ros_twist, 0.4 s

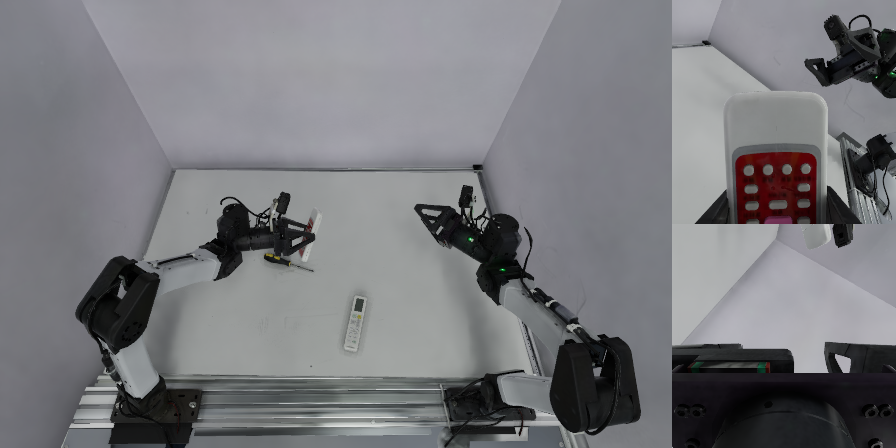R 378 -241 272, 68 72 -10, -27 38 89, 86. L 368 42 206, 20 -97 -14, -80 -24 55, 54. Camera -116 -25 964, 56 -1 -83, -1 -100 0

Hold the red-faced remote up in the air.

right_twist: {linear: {x: -0.010, y: 0.110, z: 0.000}, angular: {x: 0.27, y: -0.09, z: 0.29}}
right_gripper: {position: 0.085}
left_twist: {linear: {x: 0.057, y: -0.016, z: 0.040}, angular: {x: -0.46, y: 0.40, z: 0.36}}
left_gripper: {position: 0.013}
